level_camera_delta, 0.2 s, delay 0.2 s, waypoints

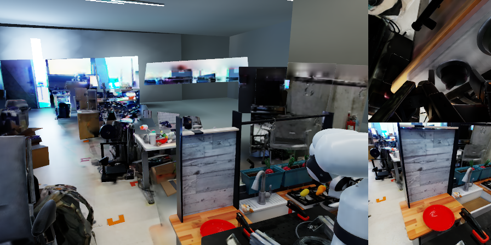R 908 735 1201, 28 88 39, -83 2 56, 51. Camera 763, 0 22 98, 100 0 0

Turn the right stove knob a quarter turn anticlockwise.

R500496505501502500499
